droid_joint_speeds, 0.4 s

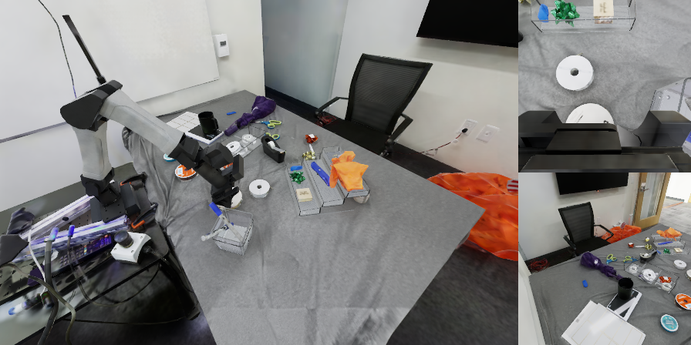R joints -36 116 68 -13 -2 -4, 349 -245 33, 42 -25 -87, -52 -85 -1, 54. Camera 192 -728 610, 39 62 -67, 81 -58 -6

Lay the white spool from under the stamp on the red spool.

[0.00, 0.00, -0.01, 0.01, -0.01, -0.01, 0.34]
